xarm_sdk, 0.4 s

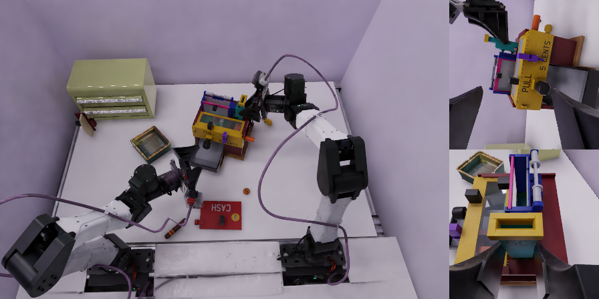R 459 -102 196, 32 92 -25, 95 -32 2, 34. L 265 52 189, 47 -88 -9, -30 -6 -95, 86. Camera -156 -6 958, 51 -3 -86, -4 -100 1
right.set_servo_cartesian([459.5, -102.3, 195.9, 174.3, -75.6, 76.9])
right.set_gripper_position(333)
left.set_servo_cartesian([264.7, 52.2, 189.0, -95.7, -17.0, -150.3])
left.set_gripper_position(844)

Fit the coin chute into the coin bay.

right.set_servo_cartesian([462.1, -93.9, 195.3, 174.3, -75.7, 77.4])
right.set_gripper_position(0)
left.set_servo_cartesian([264.7, 52.1, 189.3, -95.6, -17.0, -150.4])
left.set_gripper_position(850)
